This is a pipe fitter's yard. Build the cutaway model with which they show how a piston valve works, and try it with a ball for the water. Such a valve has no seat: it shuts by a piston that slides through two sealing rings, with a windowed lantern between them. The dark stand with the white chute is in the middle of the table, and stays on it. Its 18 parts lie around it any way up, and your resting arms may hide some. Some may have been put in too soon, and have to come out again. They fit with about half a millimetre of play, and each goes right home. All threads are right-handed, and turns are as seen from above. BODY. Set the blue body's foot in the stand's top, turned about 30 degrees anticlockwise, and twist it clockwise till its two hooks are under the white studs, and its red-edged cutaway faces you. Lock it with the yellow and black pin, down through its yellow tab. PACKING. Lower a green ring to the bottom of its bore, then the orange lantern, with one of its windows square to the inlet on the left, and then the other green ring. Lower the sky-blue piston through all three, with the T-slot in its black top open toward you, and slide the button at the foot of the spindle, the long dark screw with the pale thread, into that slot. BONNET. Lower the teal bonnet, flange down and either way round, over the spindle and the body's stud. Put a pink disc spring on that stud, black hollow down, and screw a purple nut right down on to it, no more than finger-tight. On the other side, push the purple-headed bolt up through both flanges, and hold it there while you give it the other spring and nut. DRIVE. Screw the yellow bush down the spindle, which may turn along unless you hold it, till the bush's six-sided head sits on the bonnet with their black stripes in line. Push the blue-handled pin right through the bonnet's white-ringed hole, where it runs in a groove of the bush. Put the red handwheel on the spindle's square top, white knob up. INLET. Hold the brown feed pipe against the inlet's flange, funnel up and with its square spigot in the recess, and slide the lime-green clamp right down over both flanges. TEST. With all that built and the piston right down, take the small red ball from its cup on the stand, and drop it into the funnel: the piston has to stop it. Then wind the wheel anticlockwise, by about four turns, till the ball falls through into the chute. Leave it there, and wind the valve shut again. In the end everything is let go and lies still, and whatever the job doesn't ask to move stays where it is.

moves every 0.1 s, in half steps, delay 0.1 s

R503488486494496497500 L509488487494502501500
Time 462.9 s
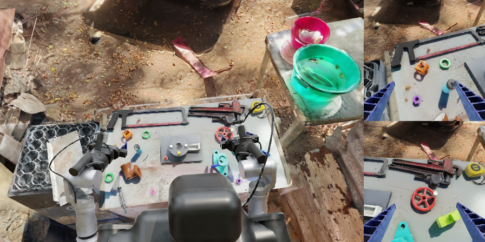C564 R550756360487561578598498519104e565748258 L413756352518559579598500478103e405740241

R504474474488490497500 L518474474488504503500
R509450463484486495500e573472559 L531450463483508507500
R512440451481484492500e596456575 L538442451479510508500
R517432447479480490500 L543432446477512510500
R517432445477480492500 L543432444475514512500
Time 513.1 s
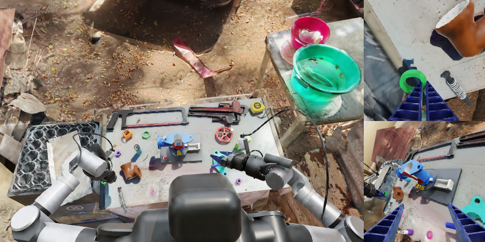C564 R526753334426544551566563541075e617705248 L402784307500600500595500468008e376695257

L525468446500526500492
L542470474500526500492
L560470499500526500492
L563470514502524498492
L561474519500522498492
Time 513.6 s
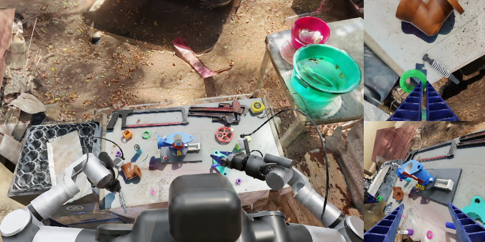C564 R526753334426544551566563541075e617705248 L413777302500600500585500448008e376690256

L562476528500522500492e520550548
L567476532502522500492e525546556
L542484522502514500492
L540484522502514500492
L552480525500516500492
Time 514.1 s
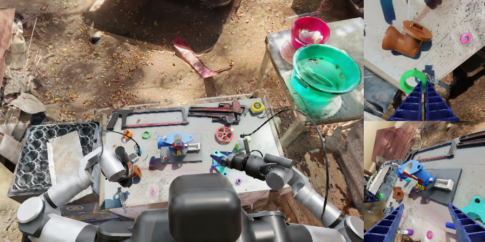C564 R526753334426544551566563541075e617705248 L426772307500600500576500435008e380698267

L563476534500520498492
L538486521500512500492e518486544
L538486519502512500492e520476546
L548480526500518502492
L563476532500520500492
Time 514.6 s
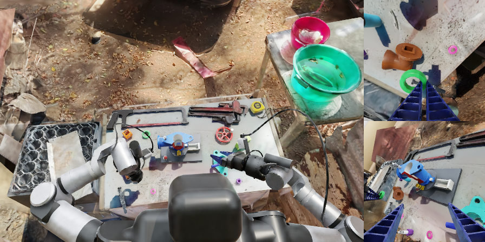C564 R526753334426544551566563541075e617705248 L439768313500600500566500424008e387698280

L538484521502512500492
L538484519500512500492e525472538
L550482524500518502492e538466551
L561476535502520500492
L538484519500512500492
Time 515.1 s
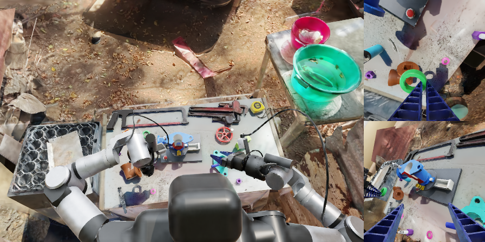C564 R526753334426544551566563541075e617705248 L453763320501600500554500416008e397695292

L538484519500512500492
L552482525500518502492e544466542
L563476532500520500492e554456547
L536484523502512500492
L536486519502512500492
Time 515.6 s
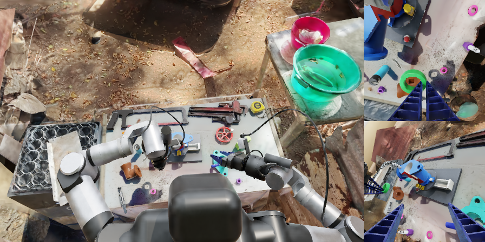C564 R526753334426544551566563541075e617705248 L464759325501600500542500409008e408690301

L552482525500516500492
L563474532500518500492e563462534
L536484521500510502492e536458521
L534484529504512502492
L547484532500520500492
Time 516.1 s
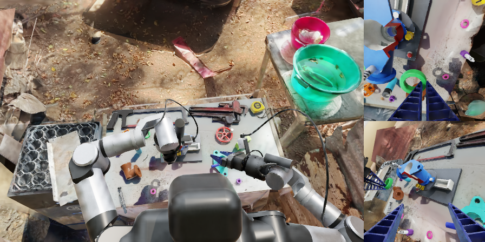C564 R526753334426544551566563541075e617705248 L476755331500600500529500404008e419685307

L561478539500522500492
L534486525500510500492
L515496533502510500492e526476506
L508502547500514500492e528476506
L510500551502512500492
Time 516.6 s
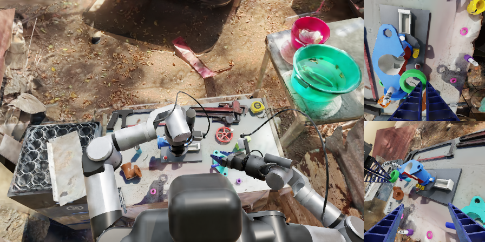C564 R526753334426544551566563541075e617705248 L484753340501600500513500401008e430682310

L509500539500510500492
L507500531500508500492
L502506522502504500492
L499510516502504500492
L499512510
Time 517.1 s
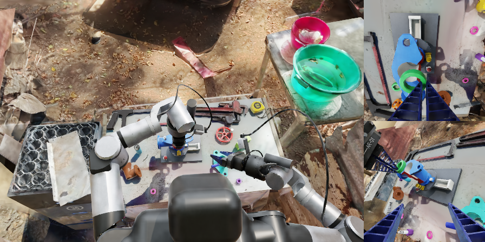C564 R526753334426544551566563541075e617705248 L485754347501600500506500400008e435681311

L499512508
L499510508500502500492e508492501
L499510508e508492501
L499506512
L499506508
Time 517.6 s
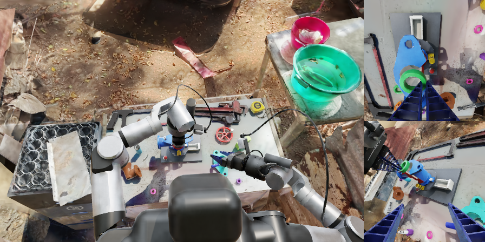C564 R526753334426544551566563541075e617705248 L485757349501600500505500400008e436681311

L500502504
L500500500
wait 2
L502504500
L504508500498500500492
L502508500
L500506500
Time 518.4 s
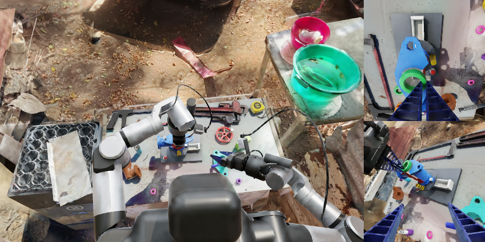C564 R526753334426544551566563541076e617705248 L486758350501600500505500400008e437682311

L500508498
L500512498
L500512500
L500512500
L500514500
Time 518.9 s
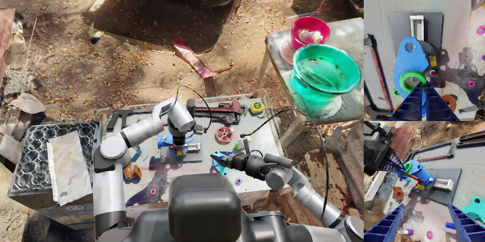C564 R526753334426544551566563541076e617705248 L486761350501600499505499400008e437683311

L500514500
L500512500
L500512500
L500512500
L500514500
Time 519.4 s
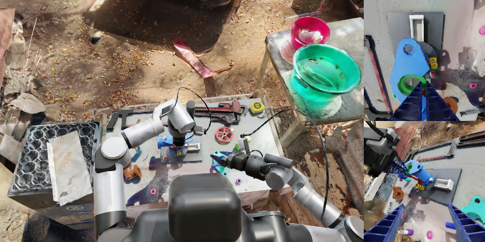C564 R526753334426544551566563541076e617705248 L486764350501600499505499400008e437685311

L500514500
L500512498
L500512500
L500512500
L500512500
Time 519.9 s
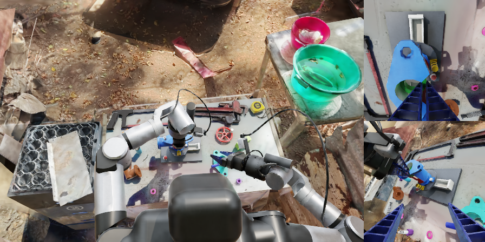C564 R526753334426544551566563541076e617705248 L486767350501600499505499400008e438686311

L500512500
L500514500
L500514500
L500512500
L500512500
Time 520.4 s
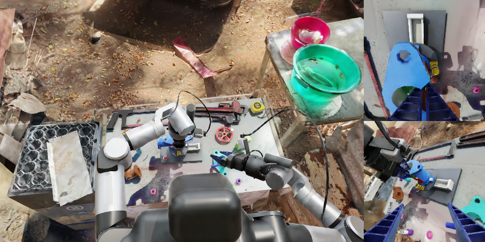C564 R526753334426544551566563541076e617705248 L486770350501600499505499400008e438688311

L500512500
L500514500
L500514500
L500512500
L500512500
